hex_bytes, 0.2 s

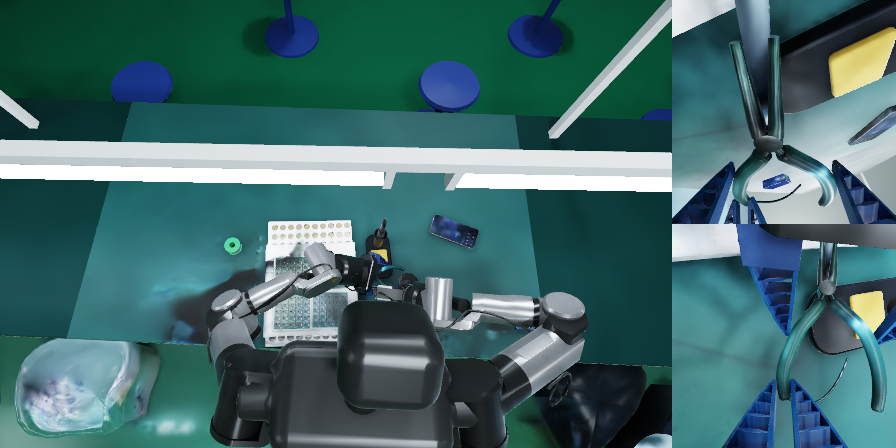R 190 1210 222, -22 94 27, 9 -25 96, 11. L 149 1220 273, 65 75 7, 22 -28 93, 72. Camera 1295, 0 94 35, 100 0 0

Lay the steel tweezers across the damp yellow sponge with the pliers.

63B90683C73C7C384FFFF72C9639847CE7D68E2ACB
